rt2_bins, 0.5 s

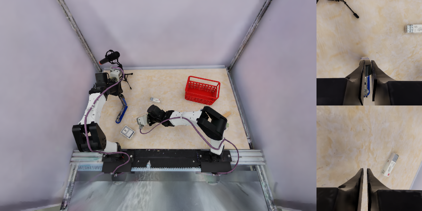R 270 90 66, 41 55 -73, 76 24 60, 7. L 390 295 199, 69 -28 -67, -33 -94 5, 10. Camera -159 18 973, 49 3 -87, 0 -100 -3

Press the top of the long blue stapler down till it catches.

0 121 86 134 133 146 98 233 128 128 104 128 128 128 229
